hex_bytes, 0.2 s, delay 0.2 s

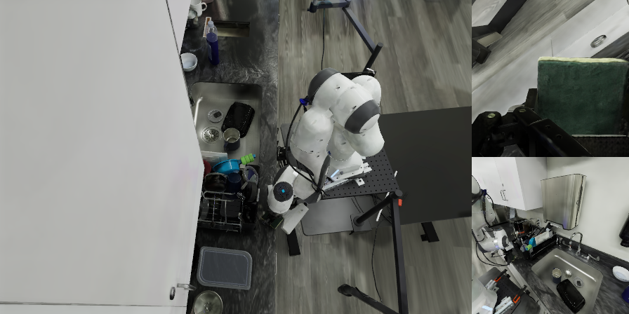R 167 1338 362, 1 100 0, -66 0 -75, 77. Camera 1489, 0 89 45, 100 0 0

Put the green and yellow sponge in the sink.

8007FB80680880F80DB3B
